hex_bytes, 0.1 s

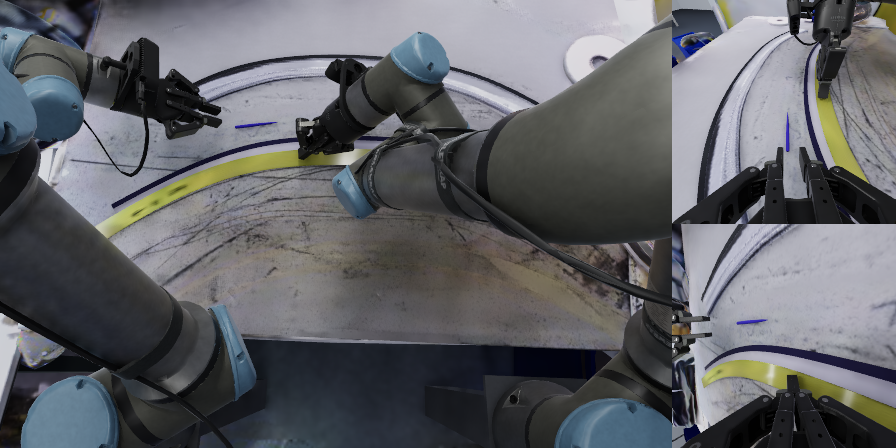R -79 734 399, -62 79 -3, 79 62 4, 0. L -247 696 457, 73 67 10, 14 0 -99, 23. Camera 752, -2 95 33, 100 2 0

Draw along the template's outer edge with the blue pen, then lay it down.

800800800800800800FFD8157FD829800800800BC4
